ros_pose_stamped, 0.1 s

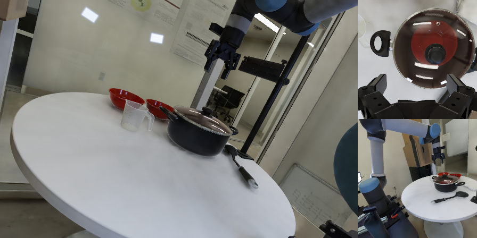R 618 -114 289, 0 0 -100, 0 -100 0, 85. Camera 61 456 280, 73 -65 -24, -54 -75 39
pose: {position: {x: 0.6182, y: -0.1136, z: 0.2892}, orientation: {x: -1.000, y: 0.002, z: 0.001, w: 0.001}}
gripper: {position: 0.0849}

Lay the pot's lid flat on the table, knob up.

pose: {position: {x: 0.6244, y: -0.1515, z: 0.2228}, orientation: {x: -1.000, y: 0.002, z: 0.001, w: 0.001}}
gripper: {position: 0.0672}
